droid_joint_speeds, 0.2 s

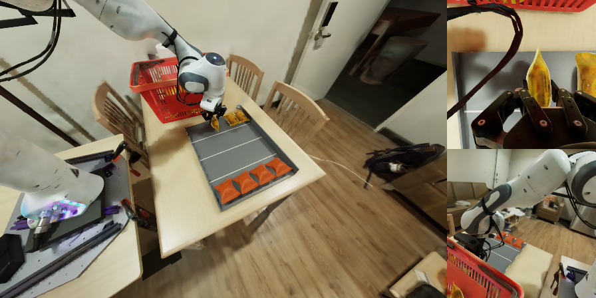R joints 34 41 -27 -108 48 139 70, 618 129 61, 1 23 -97, 100 -8 -1, 39. Camera 385 -421 575, 29 53 -80, 88 -48 -1

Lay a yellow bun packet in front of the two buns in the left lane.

[-0.01, 0.00, 0.02, -0.01, -0.01, 0.01, 0.00, 0.56]
